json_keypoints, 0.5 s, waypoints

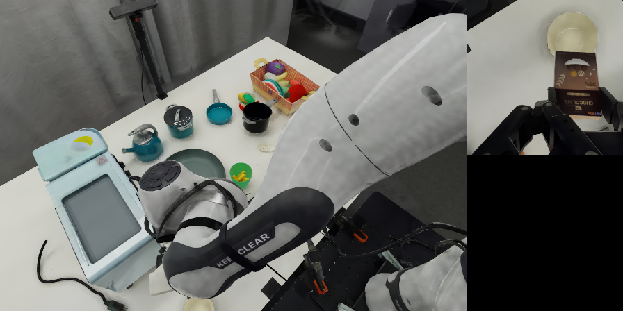R 378 341 134, -22 13 -97, 50 87 0, 48. Camera 230 342 798, 42 -38 -82, -67 -74 0
{"arm": {"points": [404.2, 325.5, 249.7, 360.6, 311.6, 133.7, 394.6, 370.5, 133.7]}}

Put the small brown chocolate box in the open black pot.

{"arm": {"points": [412.8, 274.0, 300.7, 377.8, 276.4, 185.0, 391.5, 301.4, 184.9]}}
